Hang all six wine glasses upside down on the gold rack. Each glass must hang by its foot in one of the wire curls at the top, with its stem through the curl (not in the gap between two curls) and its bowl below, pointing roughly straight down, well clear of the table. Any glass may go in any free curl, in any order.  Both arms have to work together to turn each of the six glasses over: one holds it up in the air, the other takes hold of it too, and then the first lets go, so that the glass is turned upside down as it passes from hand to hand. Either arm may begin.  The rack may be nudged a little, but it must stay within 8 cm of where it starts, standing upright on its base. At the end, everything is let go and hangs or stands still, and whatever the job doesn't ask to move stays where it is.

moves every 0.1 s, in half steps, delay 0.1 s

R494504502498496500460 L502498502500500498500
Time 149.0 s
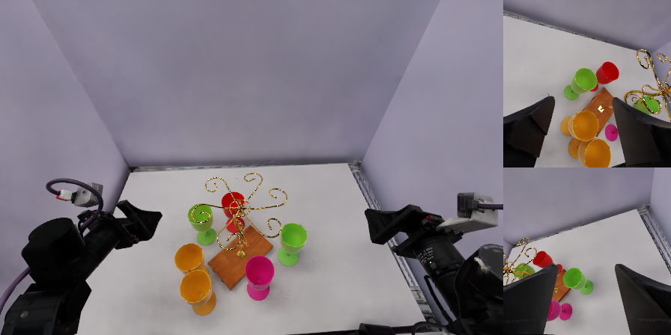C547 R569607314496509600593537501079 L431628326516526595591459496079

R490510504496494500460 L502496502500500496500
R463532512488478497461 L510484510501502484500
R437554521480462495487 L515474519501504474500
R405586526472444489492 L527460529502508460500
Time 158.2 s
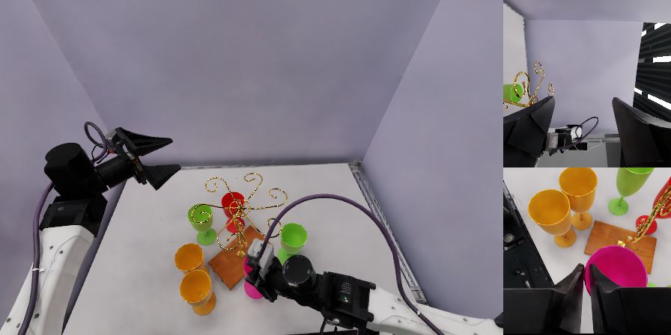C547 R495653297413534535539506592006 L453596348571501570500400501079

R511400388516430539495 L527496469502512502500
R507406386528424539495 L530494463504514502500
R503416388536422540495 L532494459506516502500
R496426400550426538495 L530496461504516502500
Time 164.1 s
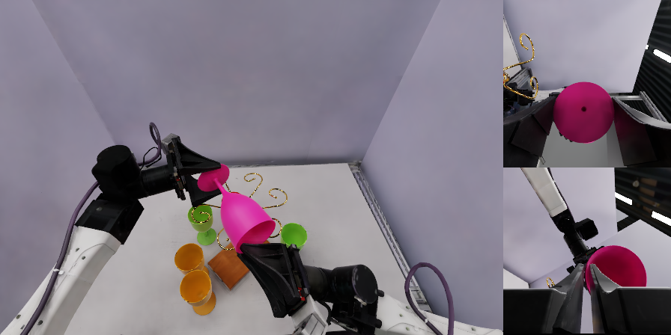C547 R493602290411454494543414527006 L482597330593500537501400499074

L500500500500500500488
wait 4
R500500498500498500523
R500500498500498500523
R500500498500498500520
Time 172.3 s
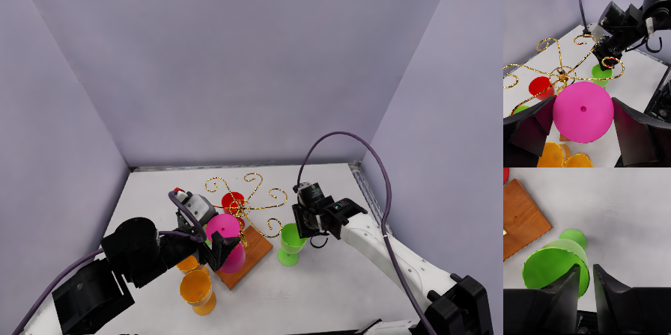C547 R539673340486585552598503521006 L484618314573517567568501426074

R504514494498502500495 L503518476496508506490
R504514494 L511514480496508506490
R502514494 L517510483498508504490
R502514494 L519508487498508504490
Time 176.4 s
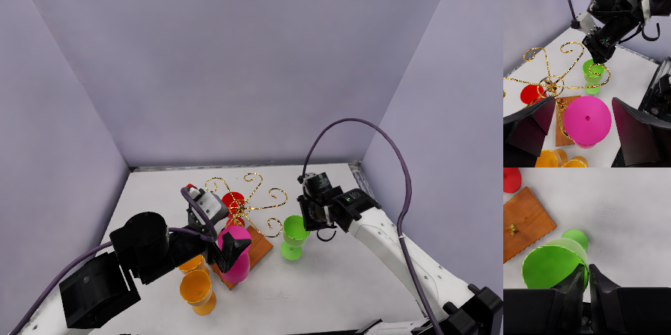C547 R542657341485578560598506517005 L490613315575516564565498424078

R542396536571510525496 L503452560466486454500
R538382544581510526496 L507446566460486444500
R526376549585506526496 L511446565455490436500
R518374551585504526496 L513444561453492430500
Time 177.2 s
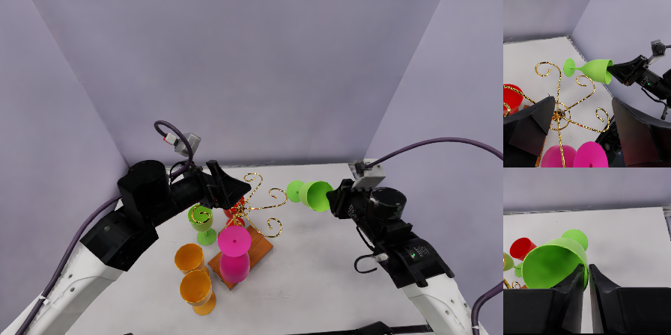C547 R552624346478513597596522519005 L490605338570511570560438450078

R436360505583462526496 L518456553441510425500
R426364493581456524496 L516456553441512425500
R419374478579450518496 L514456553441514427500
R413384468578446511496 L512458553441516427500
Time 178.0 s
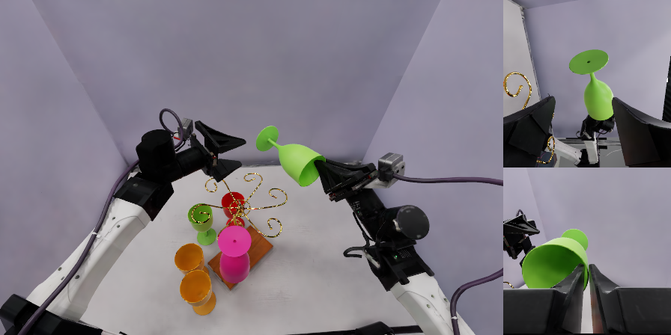C547 R535593342446450568576507565005 L492601357578505562510401496078

R471492483518484499496 L504470494493508480500
R480502491510490500496 L504474492499506488500
R484514501502494500496 L502482494500502492500
R486522507 L502486496500502494500
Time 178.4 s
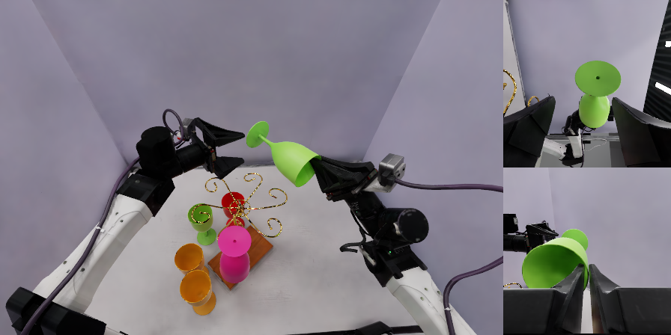C547 R533589339443444560572501569005 L493598356580503560503400500078

R488524509 L502490498
R487526511 L502490498
R489524512 L500490500
R492516508 L500494500
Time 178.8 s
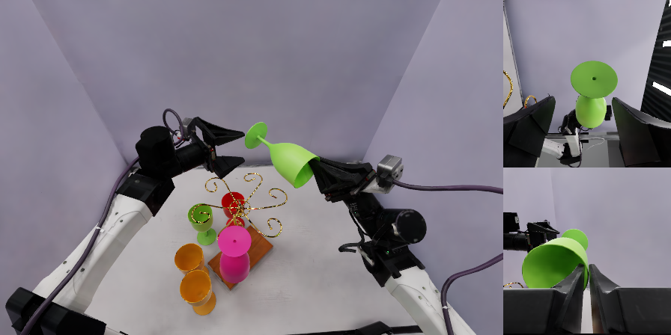C547 R532592340442445560571502570005 L493597356581501559502400500078

R496506504
R500496498
R502496498
hold
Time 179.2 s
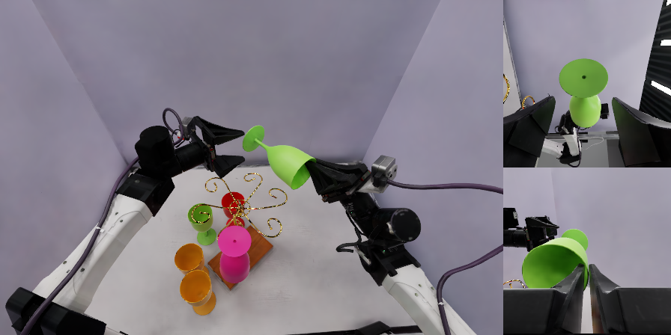C547 R531593340442446560571502571005 L493596356581500559501400500078

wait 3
R498500498500498500496
R494498496
R482498489500492500496
R469498481500488500496
R463498476500486500496
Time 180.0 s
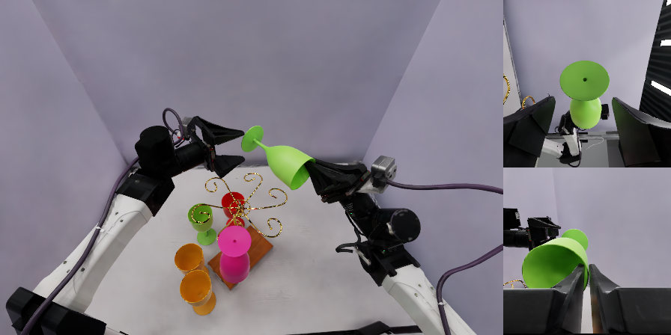C547 R529593339440446559569502572005 L493596356581501559501400500078

R461498474500484500496
R471498479502488500496
R477498483500490500496
R486500489
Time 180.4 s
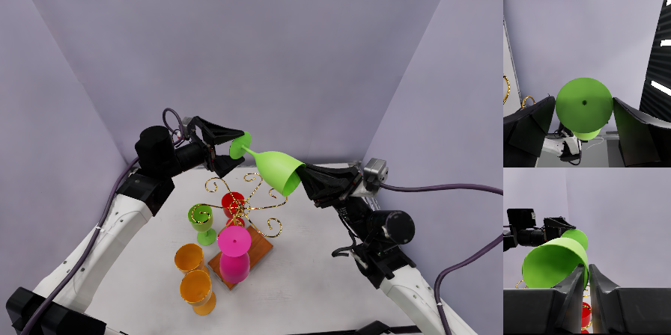C547 R524592336436445554563502577005 L493596356581501559501400500078

R492500494
R496500498
hold
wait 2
L500502500500500500484
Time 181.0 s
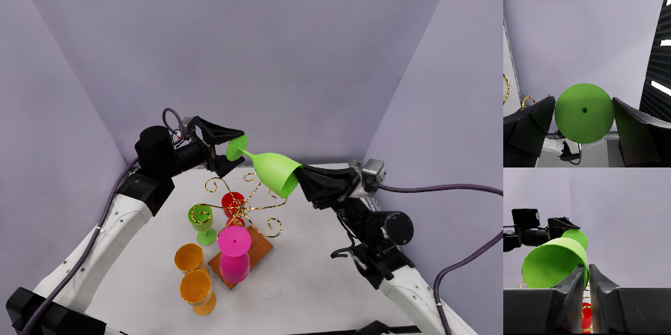C547 R523592335435445553563502578005 L493596356581501559501400500078

L500500500500500500484
L502502500500500500488
L502502500500500500489
L502502500500500500489
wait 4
R500498500502500500524
R500500500500500500524
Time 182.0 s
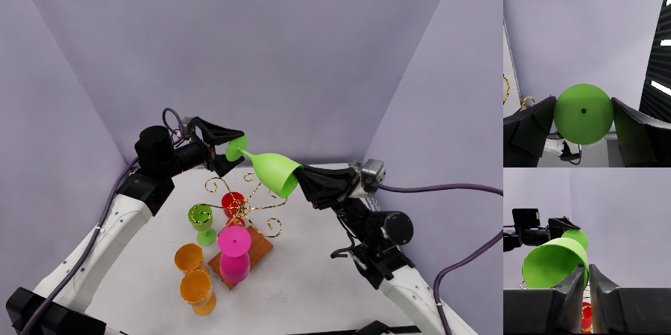C547 R523592335435445553562502578017 L493596356581500559501400500074

R500500500500500500521
hold
hold
hold
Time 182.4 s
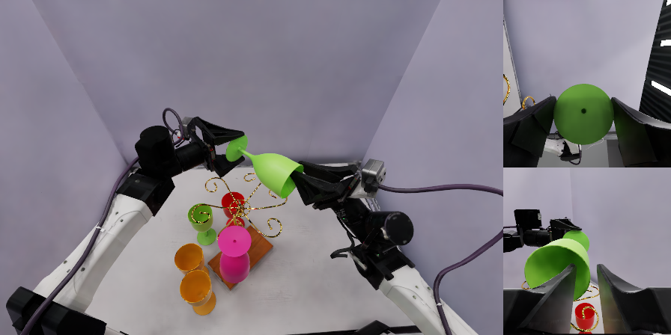C547 R523592334435445552562502579028 L493596356581501559501400500074

hold
R504502500
R506502496
R525502481
R542502464
R550506456
R548512460 L500500500502498502490
R535518478482494501500 L500502502510494506490
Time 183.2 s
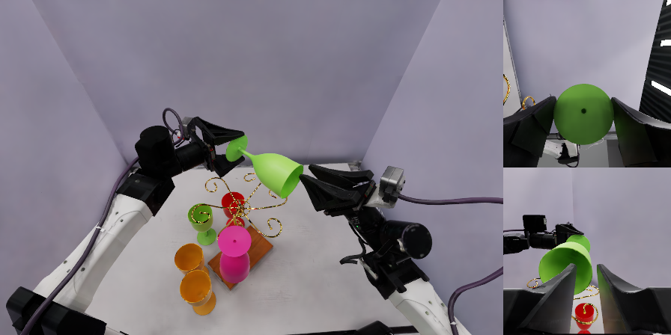C547 R530588326436441550562499578028 L493596356581501559501400500074

R526524491470488507500 L502502506517488513490
R524520509447480516540 L516502497529484521490
R525510515433474523540 L535500484537482528490
R521500531421470529539 L566500453541490530490
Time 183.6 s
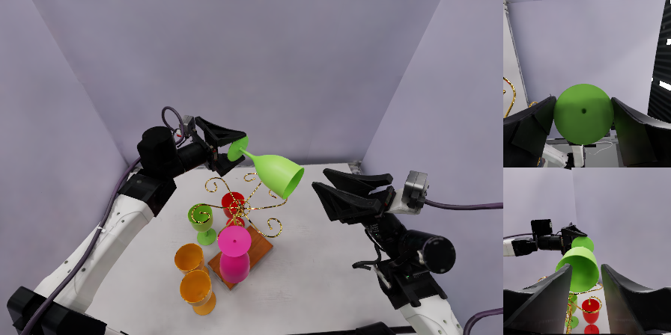C547 R535588325437445555558514581066 L496598357578501563509401490074

R512496543414468532513 L583496430541494532490
R495512560404464534508 L590494414547498534490
R489532572398464534500 L588494412552498536490
R487540569398466534500 L576506421560496545490
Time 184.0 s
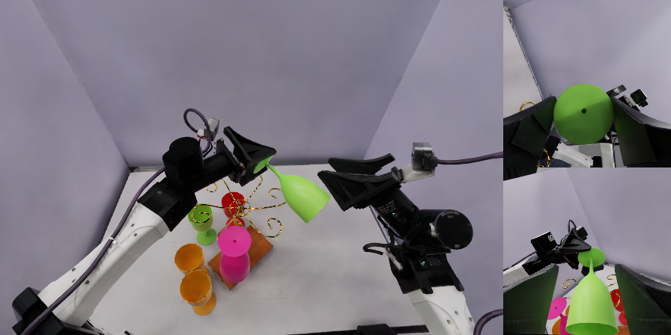C547 R536585331435458563540551576078 L513599344581500559522408469074

R487538562402470534500 L567518431566494549490
R488532550411474532500 L551530442570494555490
R488526542418476532500 L540536448571496559490
R491518534427480529500 L526544453573498563490
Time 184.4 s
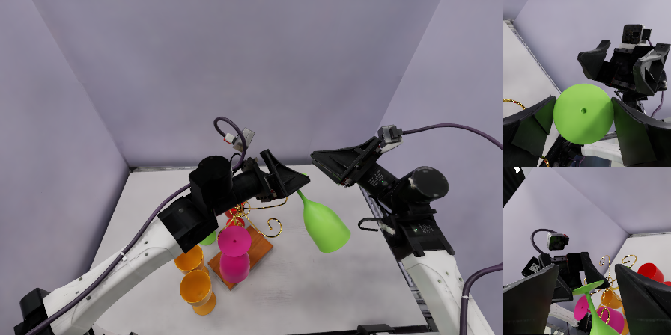C547 R533590342430478568521585549078 L527604331583501555539429441074

R491516532433482527500 L518550457571502567490
R493516532435484525500 L508562460569504569490
R493516530439486525500 L500568460567508571490
R495512526447488522500 L491566468559508567490
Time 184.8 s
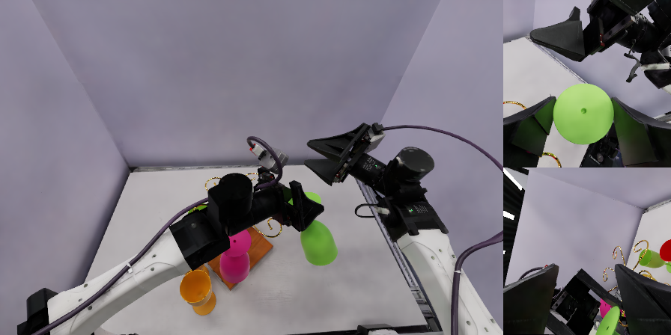C547 R531593349426491567504598517078 L532614323585510551552471420074

R495510520453490518500 L485558471551510560490
R499504512467494513500 L481534483538506542490
R502500504478496509500 L480520491527504529490
R504498500488498505500 L480508495515500517490
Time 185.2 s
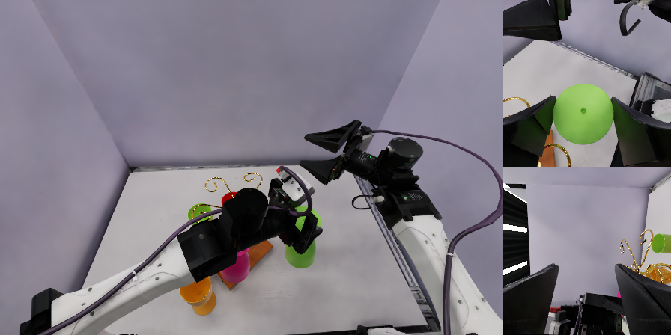C547 R530594351425497566497600502078 L532620321585519550551495414074

R504496500494498502500 L482496495510500508490
R504496500 L484492493506500504490
R504496500 L486490493
R506496500 L486490493
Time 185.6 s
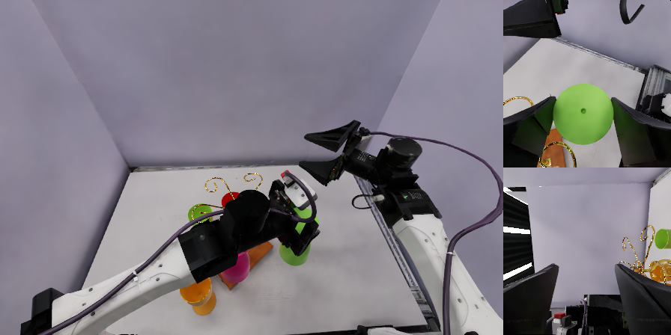C547 R530594351424498565496600499078 L531621322584520550551500414074

R504496500 L486490491
R504498500 L486490493
L490492494
L496496498
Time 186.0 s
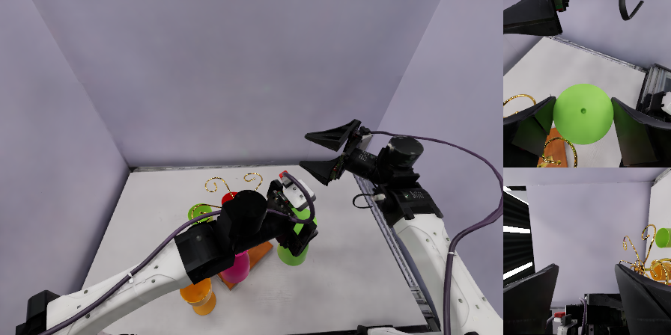C547 R530593351424498565496600499078 L529619320584519550551501414074

hold
L502508502
L502506502
L504506502
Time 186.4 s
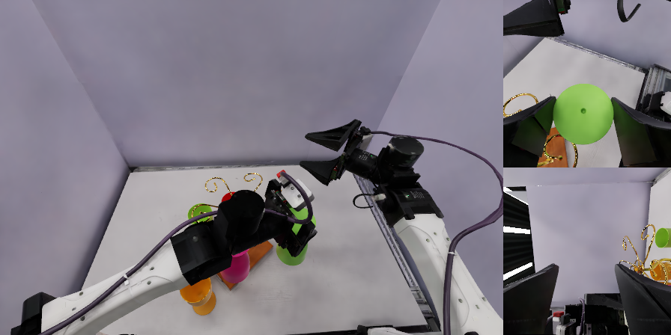C547 R530593351424498565496600499078 L529619320584519550551501414074

L504504502
L504504502
L504504502
L504504502
L502504502
L500504504
L496502508500498500490
L483502517500494498490
L473502525500490496490
L460500534500486496490
L448486544502484492490
L442468545505482488490
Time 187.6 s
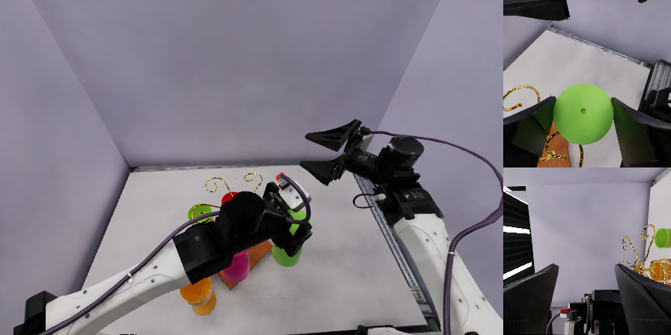C547 R530593351424498565497600499078 L526625324581524553554501416074

L442458541507482486490
L443458532507486486490
L443466526507486488490
L441474511504488490490
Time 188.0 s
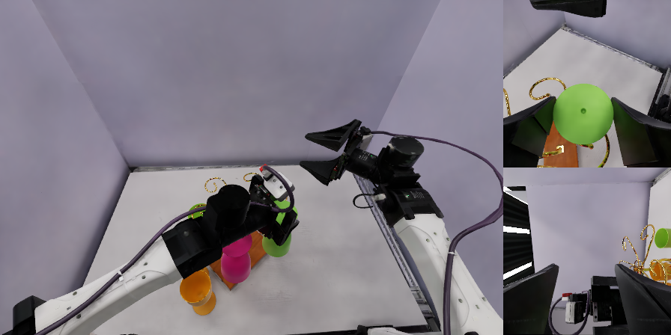C547 R530593351424498565497600499078 L517624330577522560561501421074

L446474498504492490490
L453472484504496490490
L459472474504498490490
L469474469504502492490
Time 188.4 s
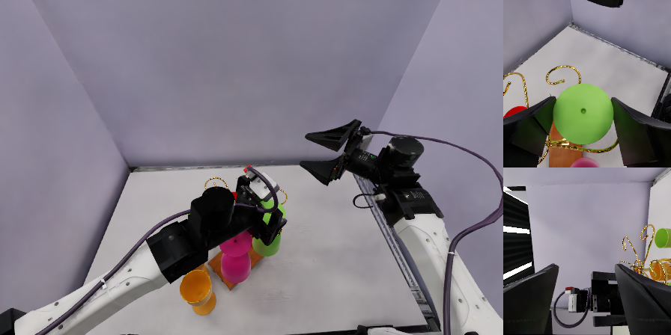C547 R530594351424498565497600499078 L511623328576521562563501422074

L476480463502504492490
L488482457502508494490
L498486452500510496490
L512486450500512498490
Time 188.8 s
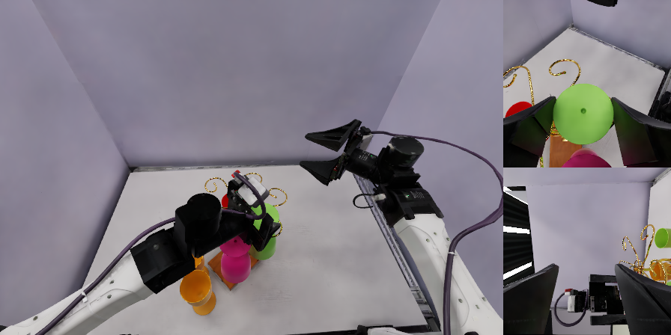C547 R530594351424498565497600499078 L508621324577519561562501421074

L520492457498512500490
L519494469498510500490
L519492479498508500490
L521488489
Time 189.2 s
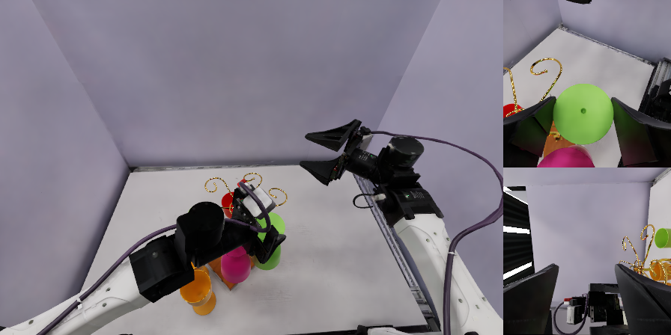C547 R530594351424498565497600499078 L512622318581520556556501417074

L522486495500504500490
L522482505
L517476513502500498490
L513474519502498498490
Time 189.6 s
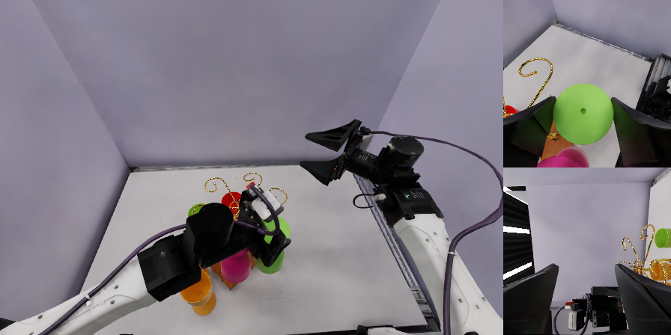C547 R530594351424498565497600499078 L515624318581523554555501416074

L511472523502496500490
L507472520
L503474518
L499480514502496498490
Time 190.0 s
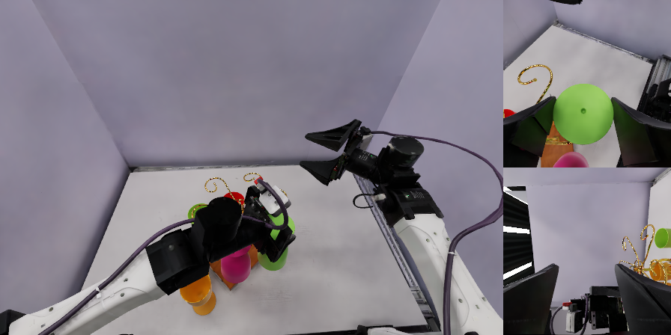C547 R530594351424498565497600499078 L517623320581524554555502417074

L497484514
L497494512
L495502512
L496510510
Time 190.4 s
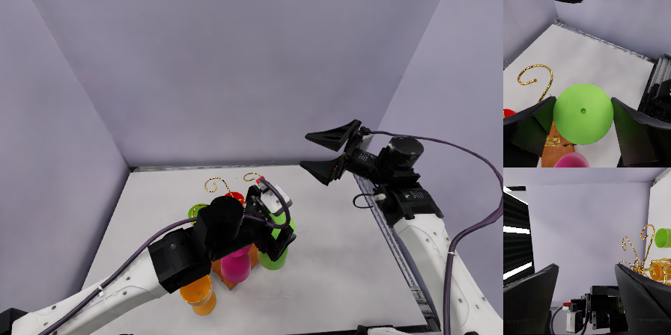C547 R530594351424498565497600499078 L517624320580525554555502417074

L496516510
L496502510502498494490
L494498508
L494498506
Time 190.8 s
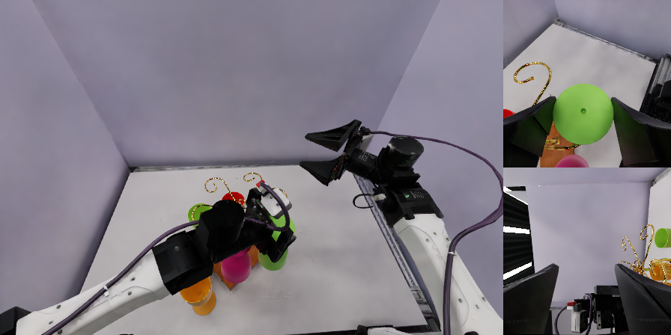C547 R530594351424498565497600499078 L518626321580523555556502417074

L492498506
L492498504
L492498504
L492500504
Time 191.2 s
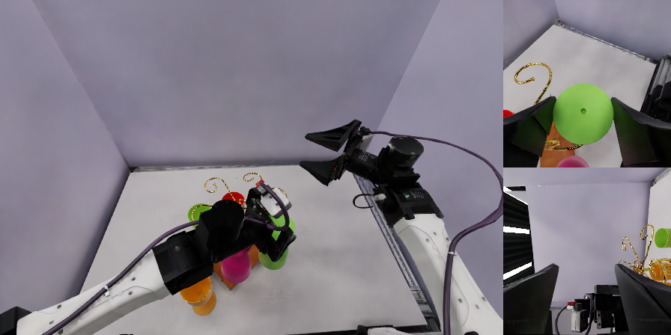C547 R530594351424498565497600499078 L518626321580523555556502417074

L494500502
L496500500
hold
hold
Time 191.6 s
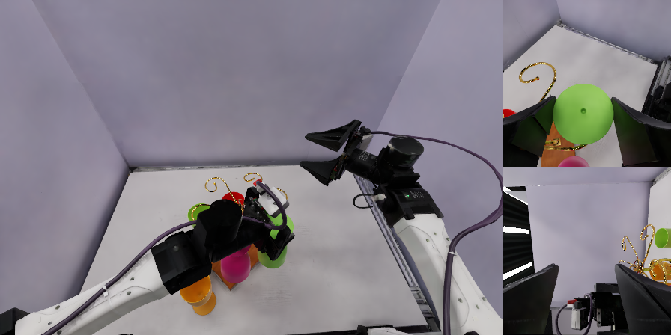C547 R530594351424498565497600499078 L517626322580522556557502418074

hold
L500500498500500500514
L500500498500500500505
hold
hold
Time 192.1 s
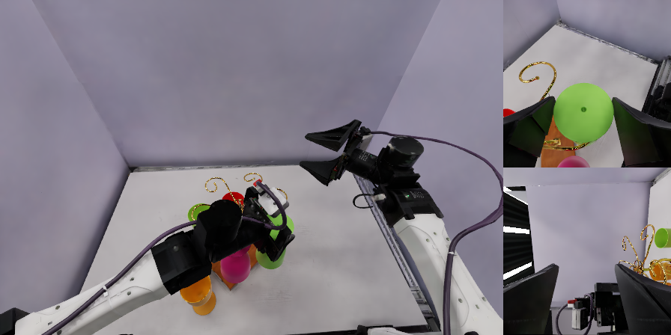C547 R530594351424498565497600499078 L517627322580523556557502418078

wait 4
L500492500
L500486500
L500466500
L500444500
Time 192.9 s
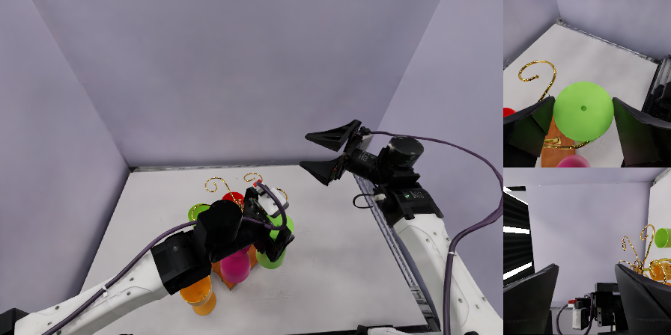C547 R530594351424498565497600499078 L516626321580524556557502418078

L495430518500498496500
L490436536498494494500
L474458581492490494460
R500500502 L463472614488486491460
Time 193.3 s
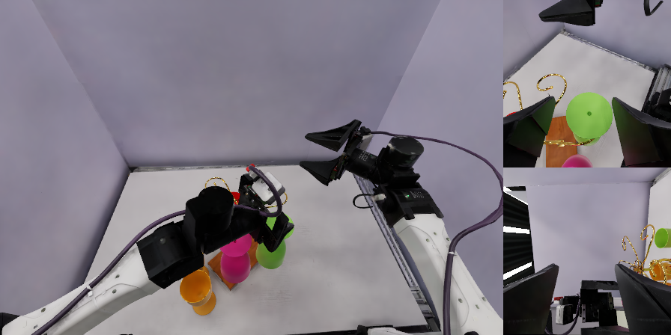C547 R530594351424498565497600499078 L513615326579519559560501420066

L452480644485486487462
R502500502 L449480650481488483488
L449492648477494477493
L450504646473498475500
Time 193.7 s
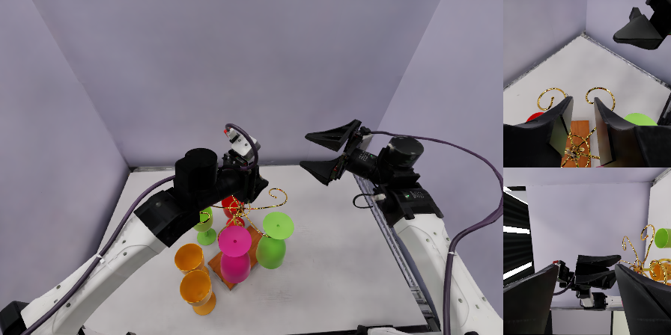C547 R531594351424498565497600499078 L502612351571519568570491429028

R502500502500502500500 L450528640469504473500
L450540638467508471500
L454566624469516473500
R500500502 L457584612473520477500
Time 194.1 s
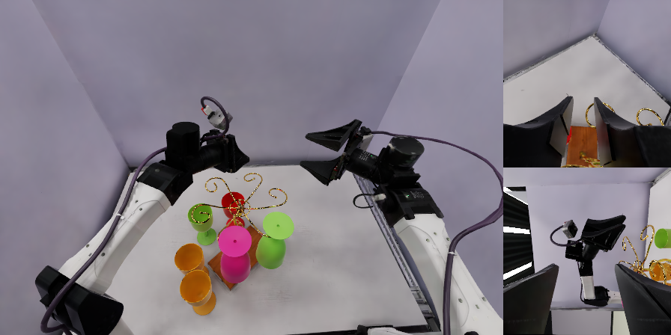C547 R531594351424498565497600499078 L489621375569523568572470437028

R500500502 L466610581484526489500
R502500502 L474624555494532502500
R502500502 L485630515511536521500
R502502504 L492644490522538537500
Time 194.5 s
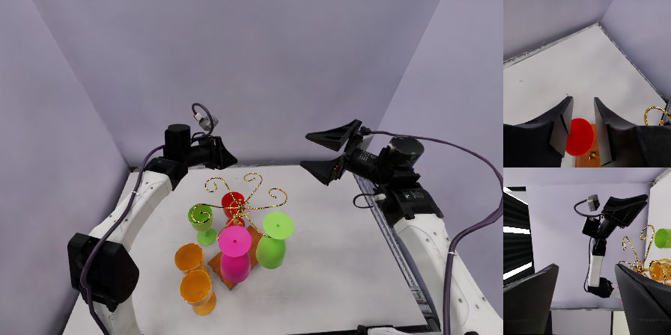C547 R531594351424498565497600499078 L481640386575529560566462436028

L497640470534538550500
L500622462542538556500
L503576466544534548500
L505534474542528538500
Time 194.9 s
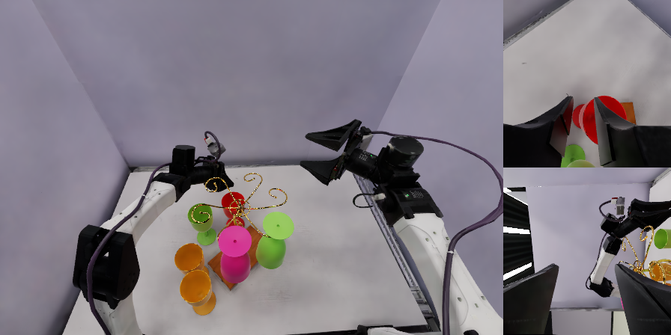C547 R531594351424498565497600499078 L478665380575544550562481424028

L507494486537520524500
L504480496529512515500
L504480502522508509500
L504486504516506505500
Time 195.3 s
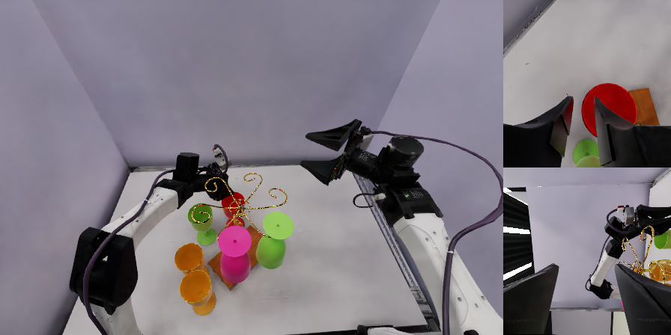C547 R531594351424498565497600499078 L479666379574545550558496419028

L506490502512506503500
L506490500510506502500
L506490500508504502500
L506490498506504500500
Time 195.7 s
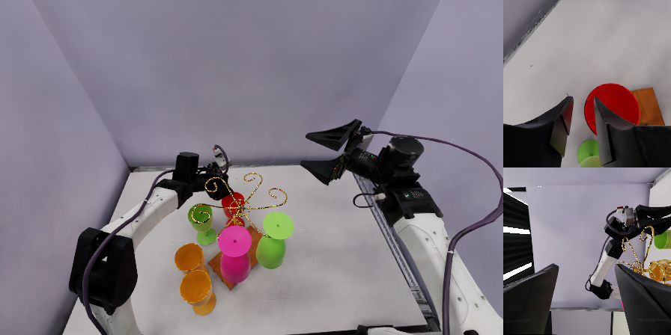C547 R531594351424498565497600499078 L479666379574544550557499418028

L506490498
L504490498
L502494498
hold
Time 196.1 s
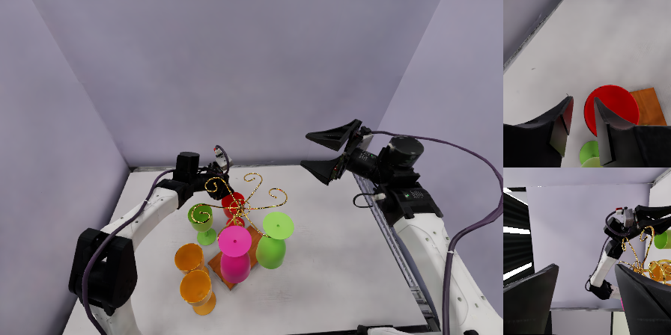C547 R531594351424498565497600499078 L479665379574543551556501417028

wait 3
L500504498
L500506498
L502514498
L502522500
